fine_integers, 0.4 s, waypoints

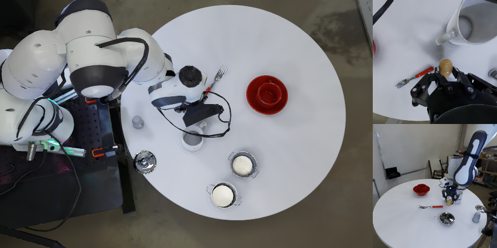R 494 10 54, 2 0 -100, -98 -22 -2, 43. Camera 399 -397 1415, 5 25 -97, 98 -19 0
49386,1019,5353,-24376,19575,-206,4308

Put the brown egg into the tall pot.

48501,-2065,16203,-24380,19835,40,283
